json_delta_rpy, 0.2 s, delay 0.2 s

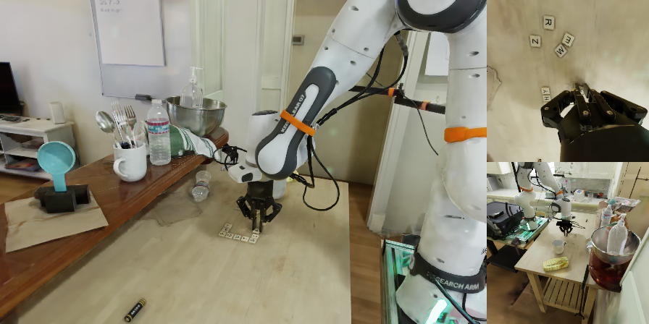R 446 -68 16, 0 0 -100, -100 -7 0, 18. Camera 209 639 517, 36 -86 -37, -92 -40 4

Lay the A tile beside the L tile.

{"arm": {"position": {"x": 0.0, "y": -0.1, "z": -0.4}, "grip": 0.09}}
